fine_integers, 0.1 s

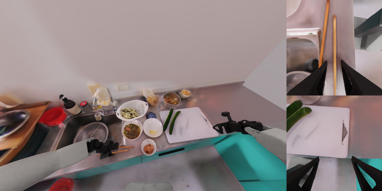R 484 -529 351, 49 12 -86, 23 -97 0, 89. L 337 301 209, 5 -37 -93, -99 -16 1, 38. Base. Camera 153 61 998, 72 1 -69, 1 -100 0
48425,-52942,35083,-29560,-3357,-7950,8904,33682,30130,20875,21742,-18479,4162,3751,0,0,0

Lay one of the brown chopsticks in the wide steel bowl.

48439,-52959,35094,-29560,-3353,-7961,8904,34067,30150,20867,21828,-18528,4331,0,-13,-2,-7
